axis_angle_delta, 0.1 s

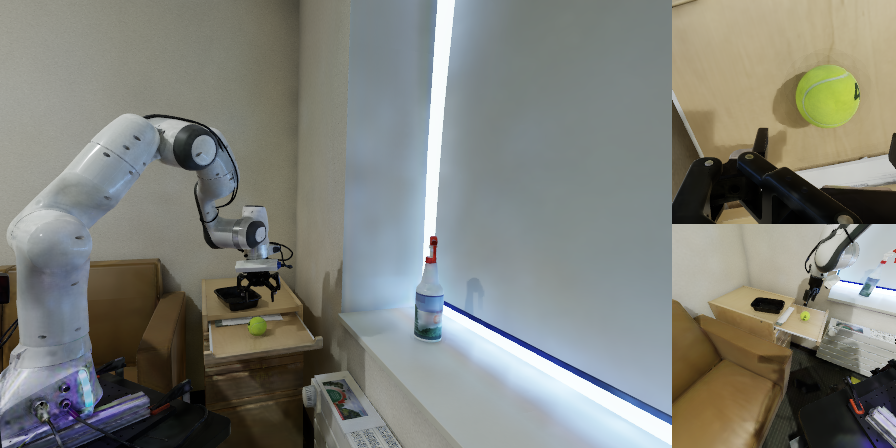R 659 25 84, 9 2 -100, -51 86 -3, 88. Camera -388 -814 520, 88 46 -12, 46 -89 1

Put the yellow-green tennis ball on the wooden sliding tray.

position: -0.9 0.3 0.0; rotation: 0.46 0.80 0.39 2.2; gripper: 8.8
